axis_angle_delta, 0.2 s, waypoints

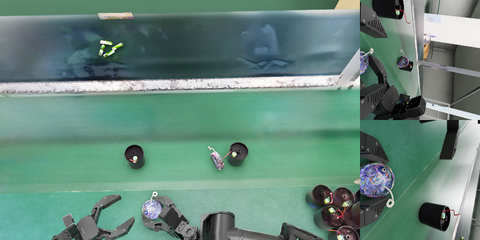R 340 131 12, 50 65 -57, 79 -61 -1, 73. L 322 195 122, 54 -84 -8, -82 -54 18, 93. Camera 59 23 1210, 48 -1 -88, -3 -100 0

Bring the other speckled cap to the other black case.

right position: 0.0 0.0 0.6; gripper: 6.0
left position: 0.0 0.0 0.0; rotation: -0.82 0.01 0.57 0.1; gripper: 9.4
